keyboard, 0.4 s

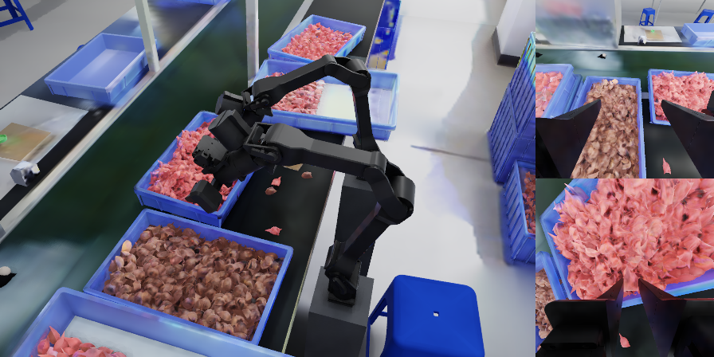R -112 857 1001, -40 92 -4, 65 31 69, 17. L -160 684 716, -73 65 22, 28 -1 96, 86. Camera 968, -1 68 73, 100 1 0

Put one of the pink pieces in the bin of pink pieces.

R> a30 f8 s10 k3 e5 j3 x17
